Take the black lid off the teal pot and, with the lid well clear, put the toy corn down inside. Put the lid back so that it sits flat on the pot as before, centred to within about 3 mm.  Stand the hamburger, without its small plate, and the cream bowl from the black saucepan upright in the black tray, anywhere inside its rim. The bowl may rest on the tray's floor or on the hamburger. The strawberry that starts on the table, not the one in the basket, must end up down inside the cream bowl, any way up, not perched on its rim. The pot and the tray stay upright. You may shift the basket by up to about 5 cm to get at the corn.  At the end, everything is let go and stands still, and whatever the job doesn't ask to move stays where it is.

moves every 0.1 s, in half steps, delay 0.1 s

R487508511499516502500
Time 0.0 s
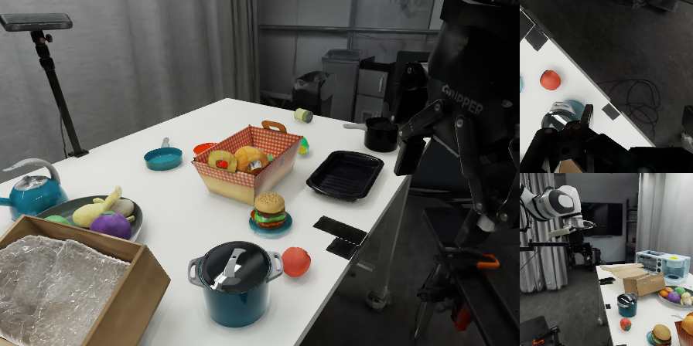C529 R536544311498599514518514403088e647437327

R472514520498532501500
R457522530497546503493
R445526535497552503493
R439528536497556503491
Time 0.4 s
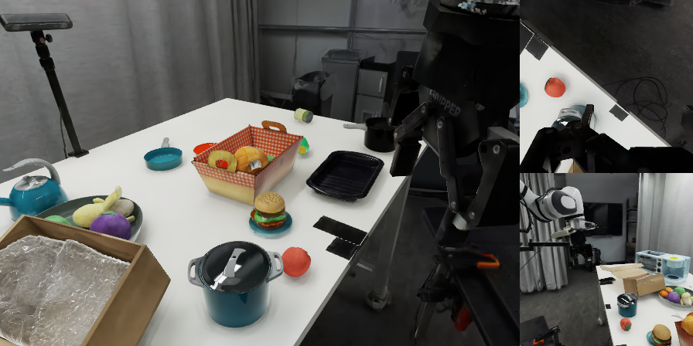C529 R533546314499599513500513401081e643436327

R436530533497556503500
R436528533499558504494
R436528533499558504500
R436528533501556504493
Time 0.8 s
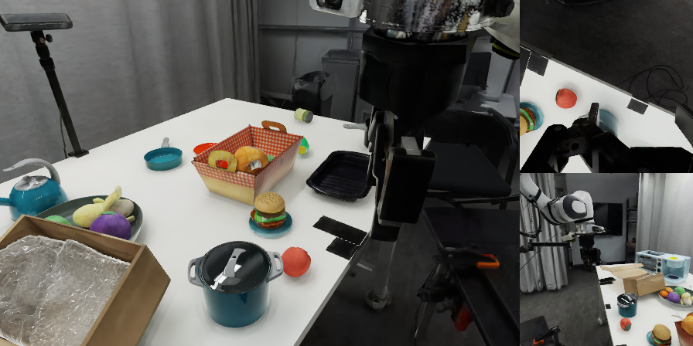C529 R526550319502599511472511405075e634436327

R436528533500556506500
R437528535500556506494
R437528535501556504500
R437528535499556504494
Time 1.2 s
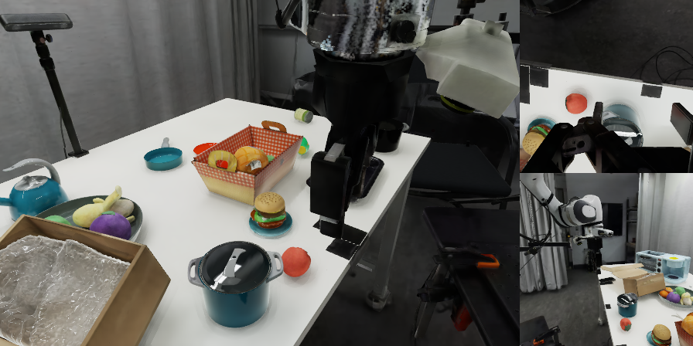C529 R519554324503600509446509416068e624436329

R437528535499558504500
R437528535499558504493
R437528537501558504500
R437528537501556504494
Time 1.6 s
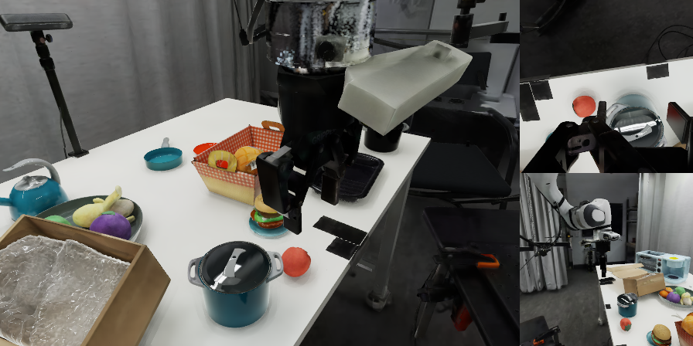C529 R511558329504600507424507435061e615437331

R437528537500556506500
R438530540498556506493
R438530540499558504500
R438530540499558504493
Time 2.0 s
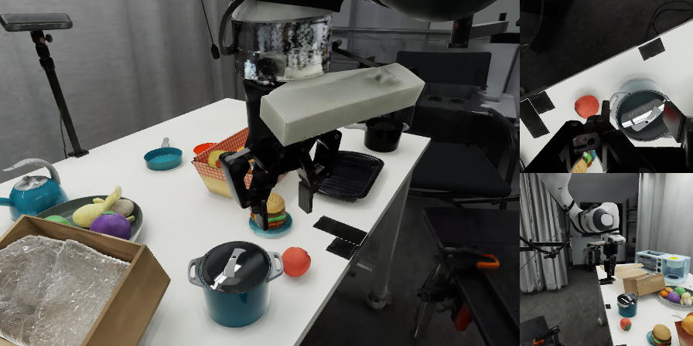C529 R504562334504600504409505459053e607439334

R438530540499558504500
R438532540499556504494
R440532540499556504500
R453524531501540504500
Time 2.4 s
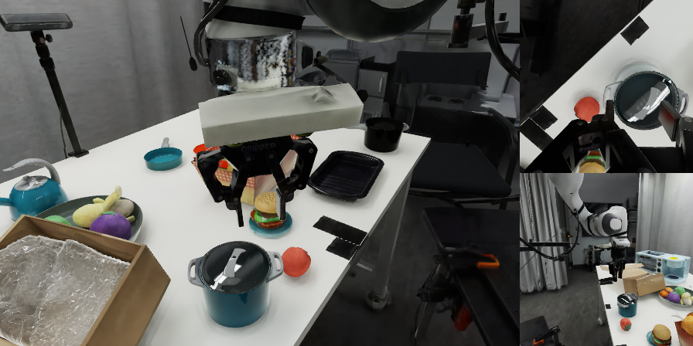C529 R497566339504600502401504487047e600442337

R458522528501538504500
R460520525501536504500
R463518523501534504500
R470516519501526502500
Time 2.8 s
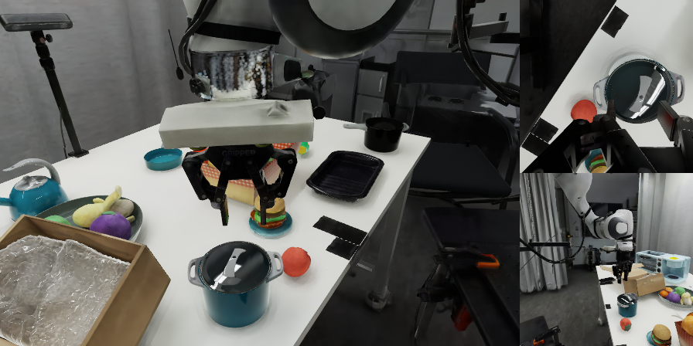C529 R492569342503600501400503505047e595444339

R473516518501522502493
R476514514501520502493
R478514515501520502494
R478516515501520502500
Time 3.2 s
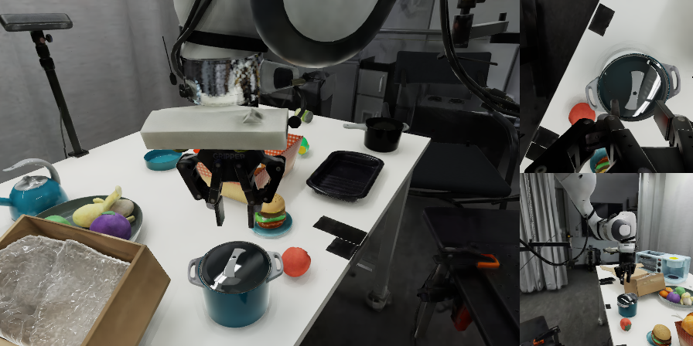C529 R489571344503600500401503515040e592446340

R478516513501520502500
R478516513501520502500
R483512510501514502500
R486508507501510502500
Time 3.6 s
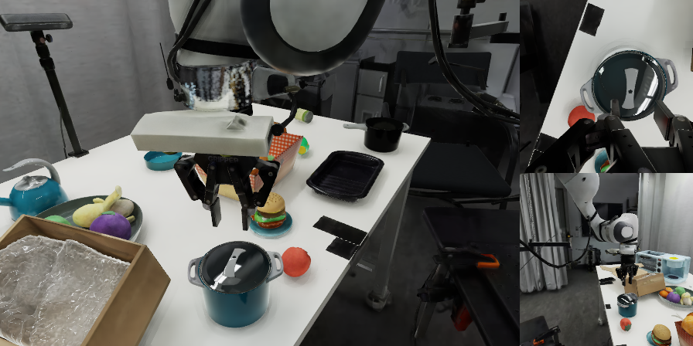C529 R488573345502600499403503523040e590447340

R489504503501506502500
R491502502
R491500502
R491500502
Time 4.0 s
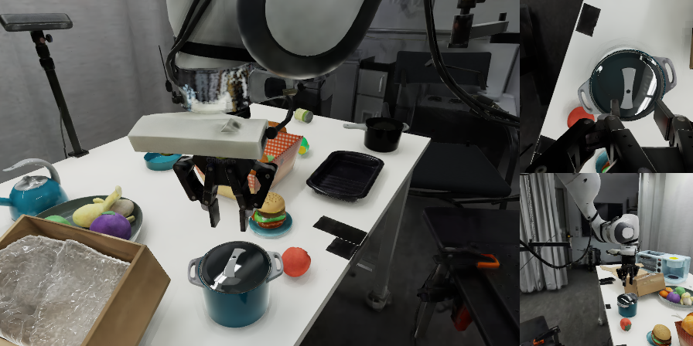C529 R487573345502600499403502525040e590447341

R493502502
R496502501
hold
hold
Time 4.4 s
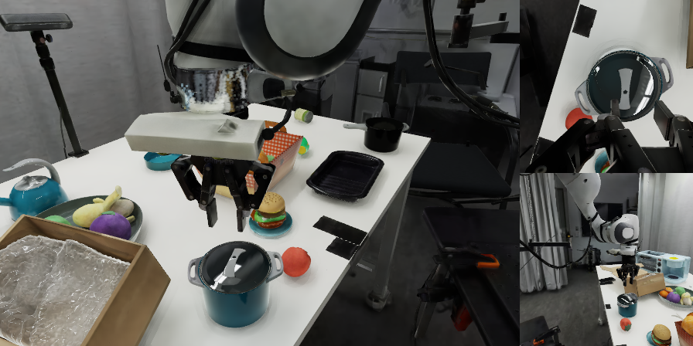C529 R486573345501600500403501526040e589447341

hold
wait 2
R501516502
R503532503
R507552506500502500500
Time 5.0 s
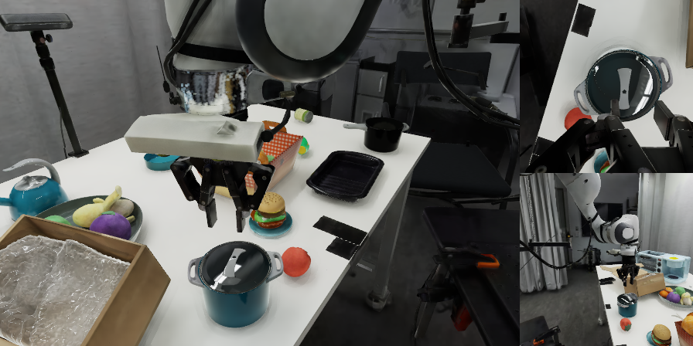C529 R486574346501600500403501526040e588448341

R509566504500504500500
R512552503
R514548504
R512542501500504500500
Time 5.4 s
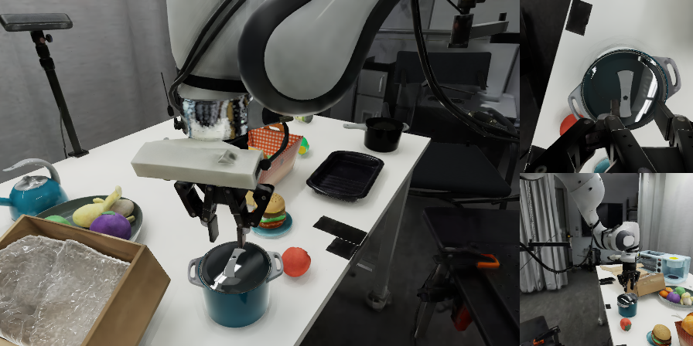C529 R486583347501600500404501527040e585451342

R512534501
R512532501
R513528499
R511524499
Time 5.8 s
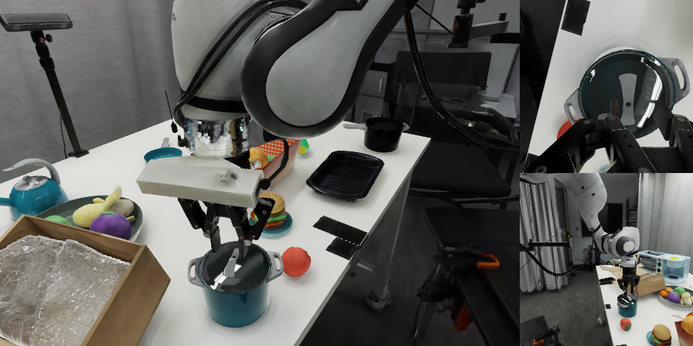C529 R486588347501600500404501529040e582453342

R511518499
R511516499
R510514501
R510512501
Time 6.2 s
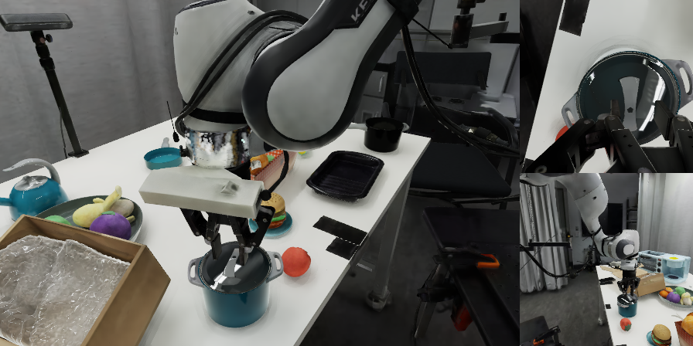C529 R486590347501600500404501529040e581454343

R510510501
R511510499
R511510499
R511512499500500500487
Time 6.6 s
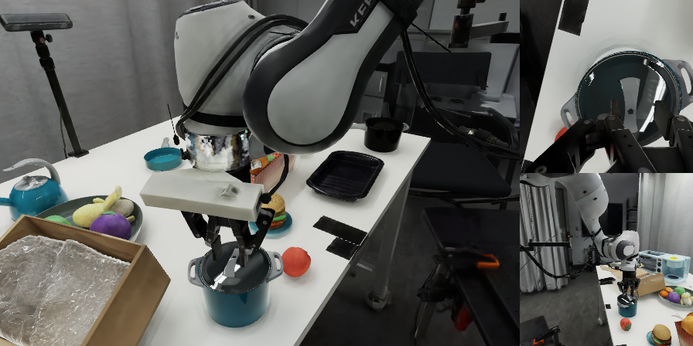C529 R486591347501600500404501529040e580454343

R511514499500500500487
R511514499500500500462
R512516501500500500473
R512516501500500500474
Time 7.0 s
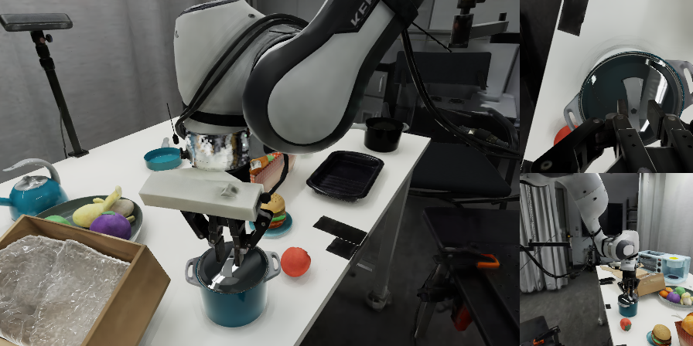C529 R486591347501600500404501528017e581454343

R512518501500500500483
R515518500500500500489
R515518500500500500489
R515518500500500500489
R515518500
R515518500
R515518500
R515518500
R515518500
R515518500
R515518500
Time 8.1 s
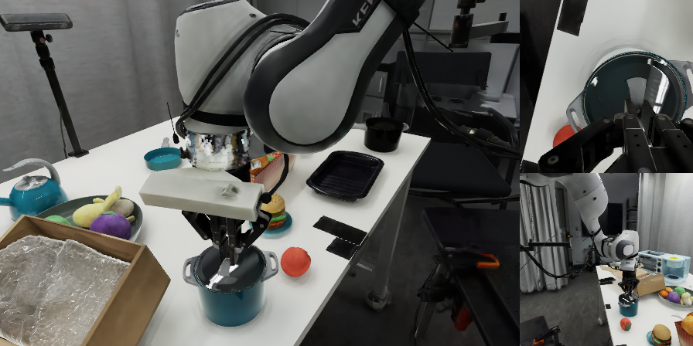C529 R486591347501600500404500528012e581454343

R515518500
R515518500
R515518500
R515518500
R515518500
R515516500499500496490
R516514500498500493490
R519514499496500491490
R519512499497500487490
R521510497496500484490
R523510498494500482490
R523508498494500482490
R521506497492500481490
R519506497492500481490
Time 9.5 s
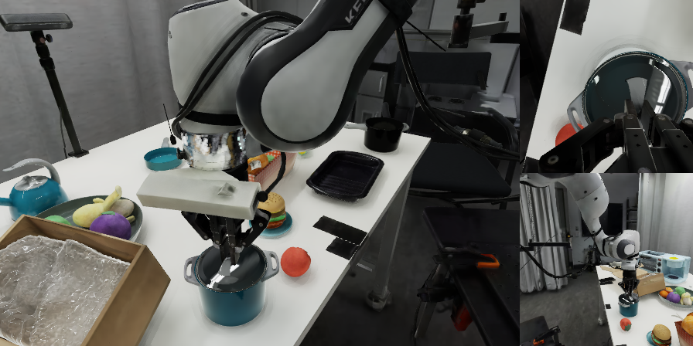C529 R487591347504600500404504528012e580454343

R518504496492500481490
R518496494492500483490
R519488492491500485490
R519478492492500490490
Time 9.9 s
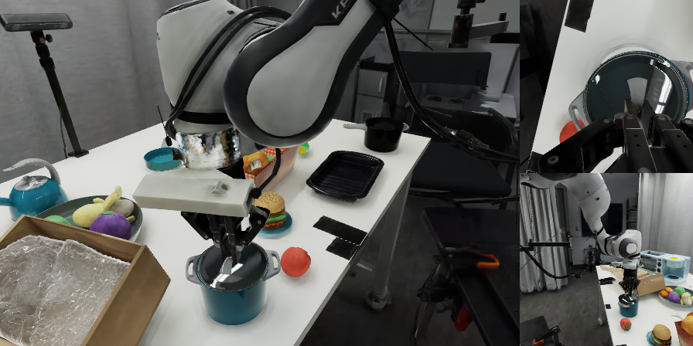C529 R487590348509600500405509529011e579455343

R517468490492500492490
R515468489491500494490
R515470491491500494490
R515472491493500494490
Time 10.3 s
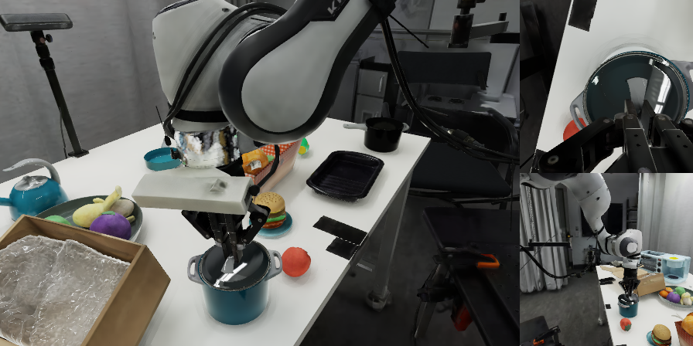C529 R488590348510599500405510529011e579455343

R515472491493498494490
R515474491493498494490
R515474491493498494490
R511476490493498496490
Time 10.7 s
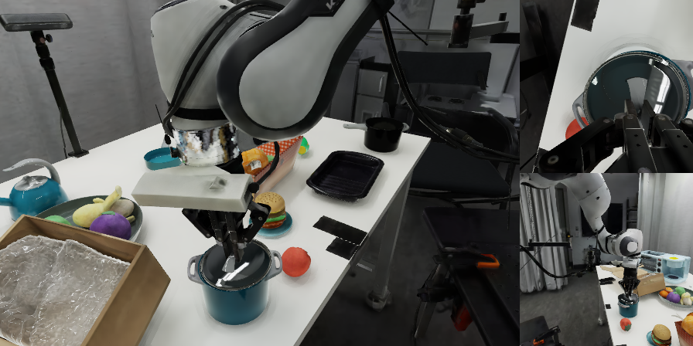C529 R489589347512599499405512529011e580455343

R508482494
R505492495
hold
R502506499
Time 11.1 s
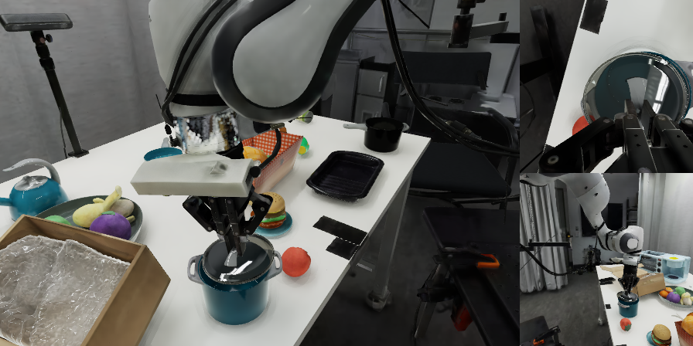C529 R489586347513599497405513528011e581454343

R502506499
R502506499
R500506500
R500506500
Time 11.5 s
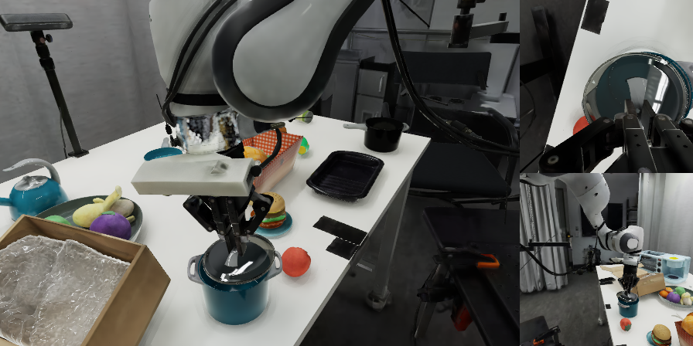C529 R490586346513599496405514528011e581454343

R498504499
R498504499
R498504501
R498504501
R496502501
R496502501
R496500501
R496500501
R496500501
R496500501
R492474508501500502490
R490450516501500504490
R479440542503500505490
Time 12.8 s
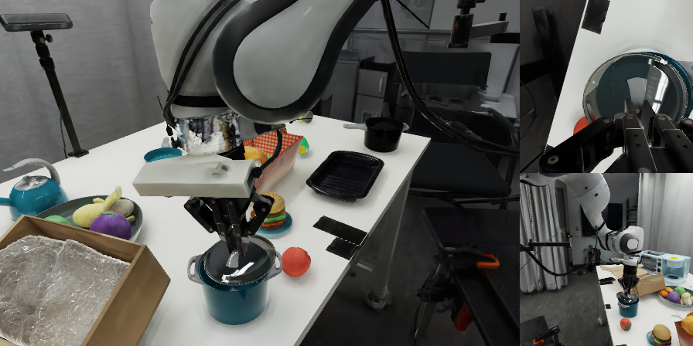C529 R489585347513599496405513528011e581453343

R475438564503500505490
R475444580
R486462562
R485476564501500498490
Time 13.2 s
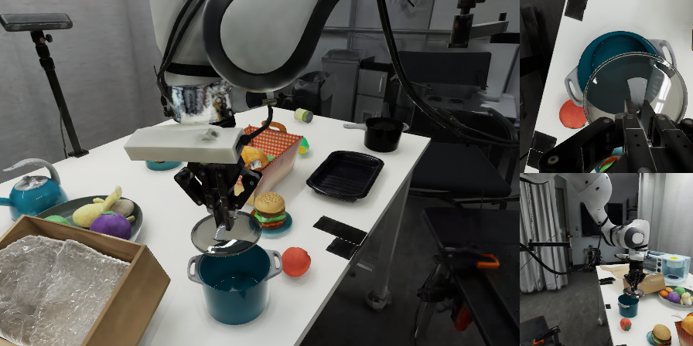C529 R484578357508600498405508529011e582453345

R478486567
R473494573501498498490
R466504582501498498490
R463510585501498498490
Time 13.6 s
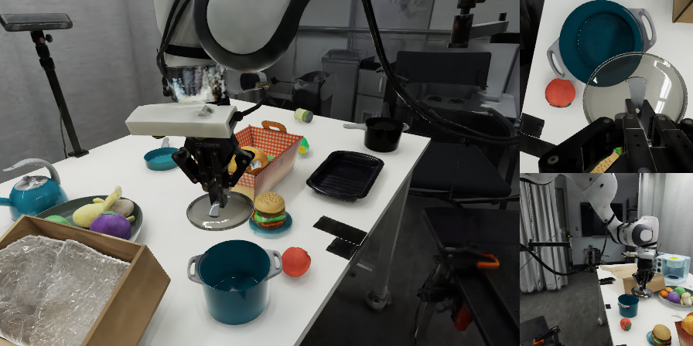C529 R480576367506600498404506529011e581454348

R464516584501500498490
R462528581501500498490
R463538577501498498490
R463544571501498498490
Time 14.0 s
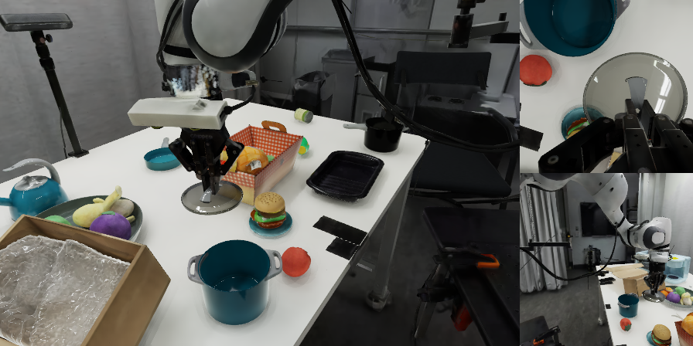C529 R475579380504600499404504529011e577460353

R465560561500498500490
R468574552501498502490
R470580544
R475588533
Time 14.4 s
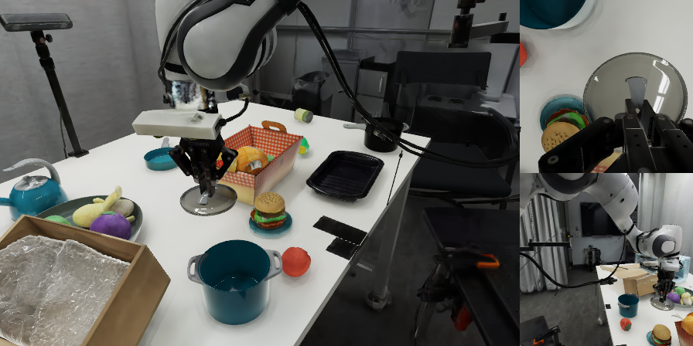C529 R472589388503600499404503529011e572467357

R477584523503500503490
R481564516
R485554511
R490542508
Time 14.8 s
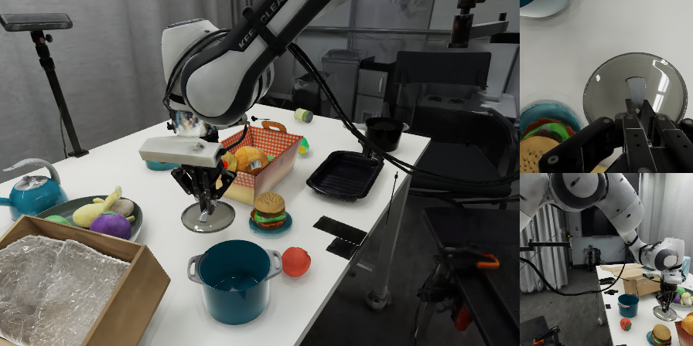C529 R471601391502600499404502529011e568473359

R492536506
R493524504
R495522505
R495520505
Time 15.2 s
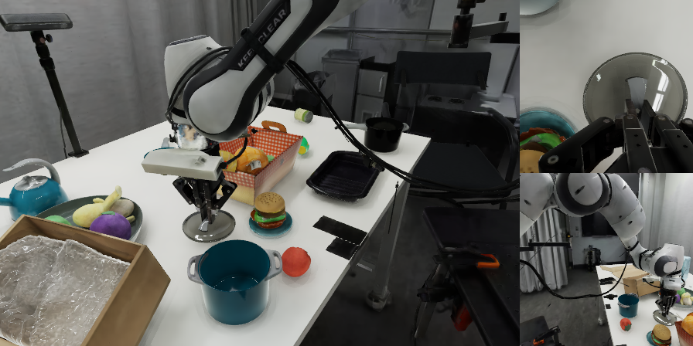C529 R471605391502600499404502529011e566476360

R495520503
R497522503
R497518503
R497518503
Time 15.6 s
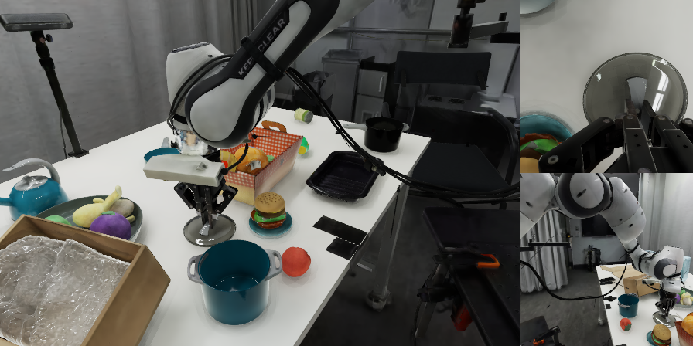C529 R471608391501600499404502530011e566477360

R499518504
R497514503
R497510503
R497508503
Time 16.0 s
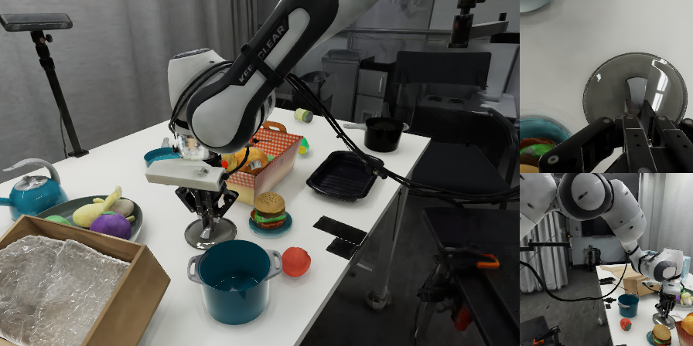C529 R471610391501600499405502530011e565478360

R497506503
R497506503
R498506501
R498506501
R498506501502498501524
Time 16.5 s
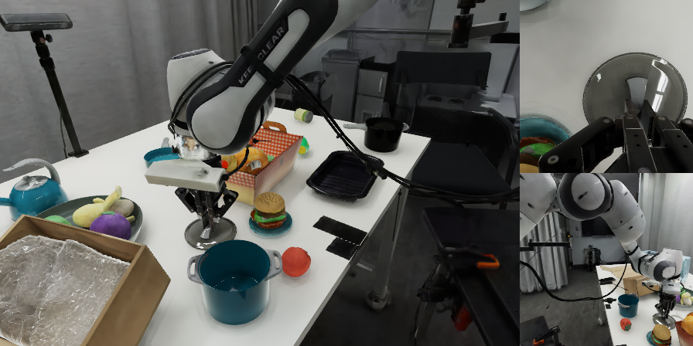C529 R471610391502600500404502529011e565478360

R498506501499498502524
R498506501499500502524
R502502501498500499515
R507502498498500499505
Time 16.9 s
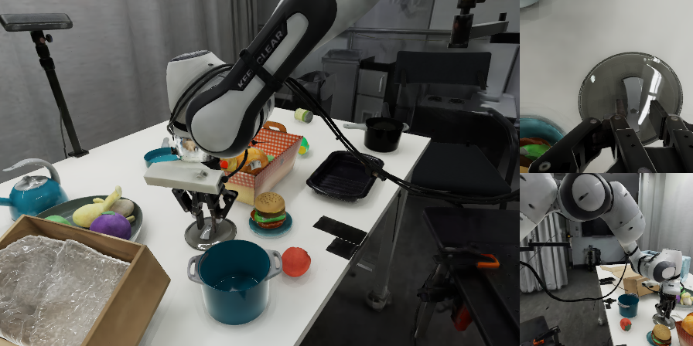C529 R470610391501600501404500528036e564479359

R507500498
R507500498
R507500498
R507500498
R507500498
R507500498
R507500498
R507500498
R507500498
R505500497
R505500497
R505500497
R505500497
R505500497
R505500497
R505472497
R505444497
R510398503
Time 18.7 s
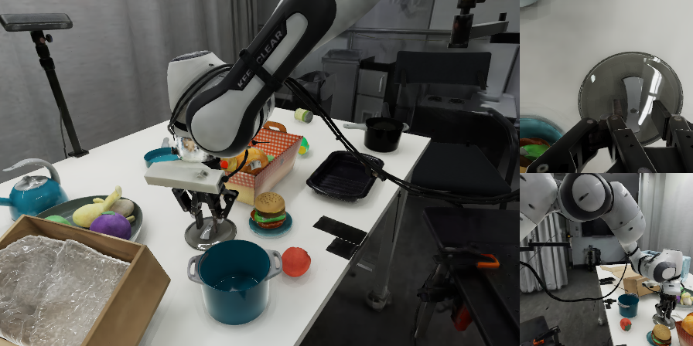C529 R470610392500600500404500528036e565477359

R513354505501498498500
R524326521501496498506
R525358515499498498506
R537362524499498498505
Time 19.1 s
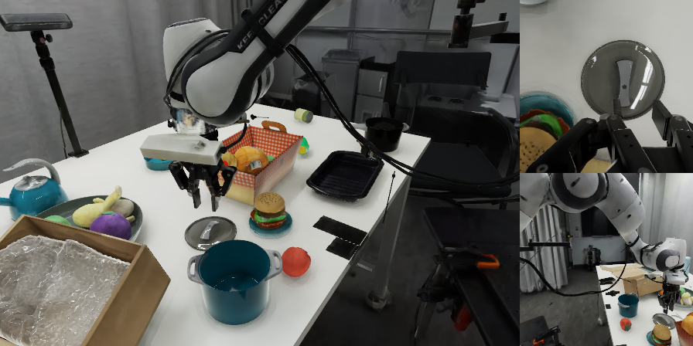C529 R470592395500600501404500527042e570471359

R548384539
R554390553
R559404565501498498505
R560418569501498498505
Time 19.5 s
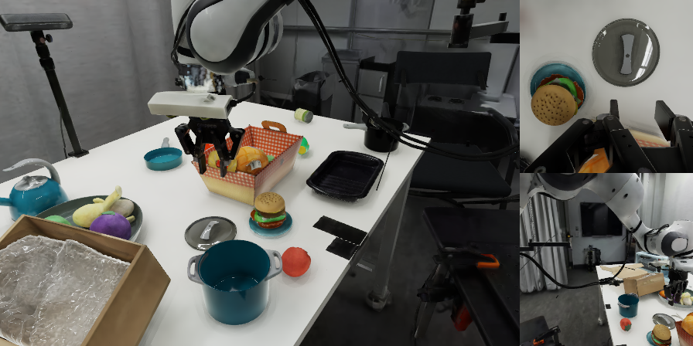C529 R476579403501600500404500526043e576463360

R559428567
R544444545
R544450545498498499500
R545454549
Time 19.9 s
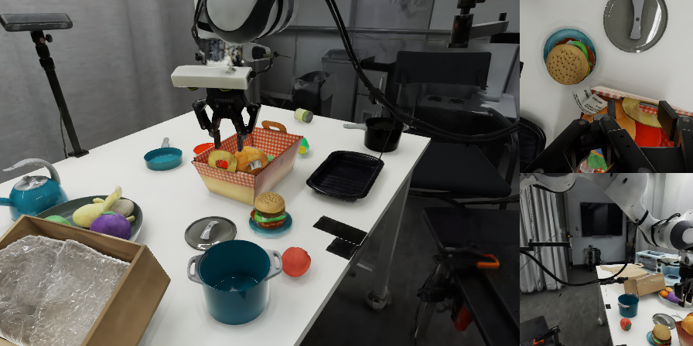C529 R483573414501600500403501525047e581460362

R550454561500498500500
R556454570501498498505
R557454573501498498505
R555454568
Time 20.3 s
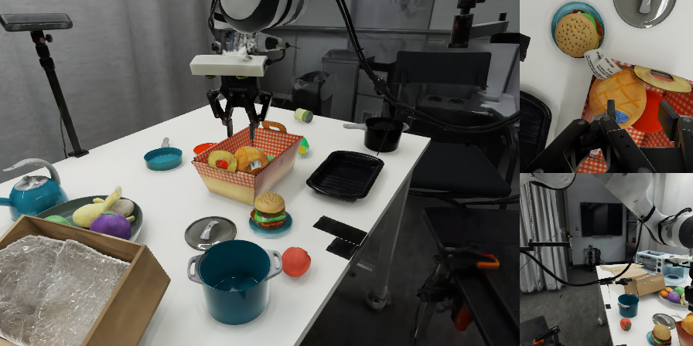C529 R490570425501600500403501524052e584459364

R552458569
R550460571500498500500
R546464570
R545468572500498500505
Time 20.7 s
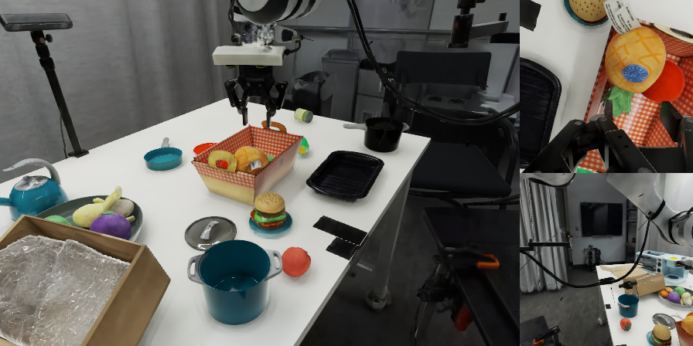C529 R499569437501600500403501523052e587458367

R545470574500498500505
R540472575
R539478579500498500500
R537486580
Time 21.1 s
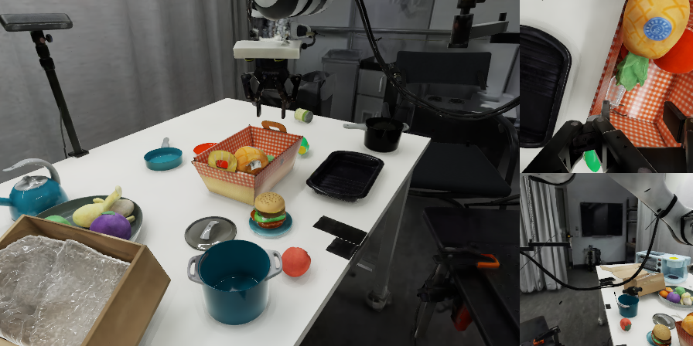C529 R507568448500600500402500522057e589459371

R533492581499498498500
R532498583499498498505
R530500584501496498505
R528502584
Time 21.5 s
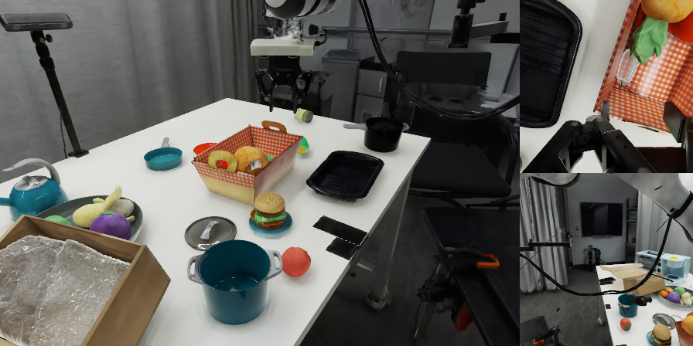C529 R515570460501600500402501521062e590461376

R530506584
R530508584
R528510584
R526518581500498500505
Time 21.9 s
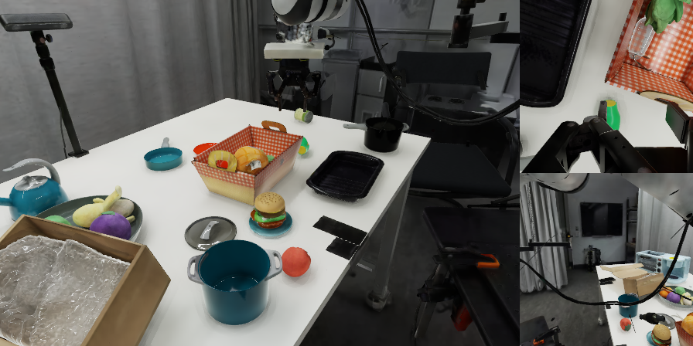C529 R523574471501600500402501520062e591465381

R524524581500498500505
R523528576
R517538569500496500500
R510540558
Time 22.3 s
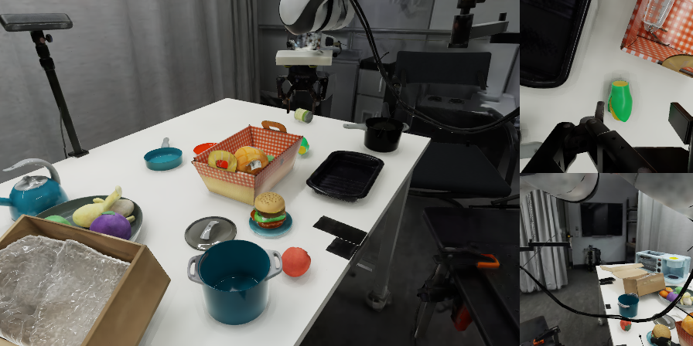C529 R529580481501600500402501519067e591472387

R501538550
R495530544
R490518537
R486510531
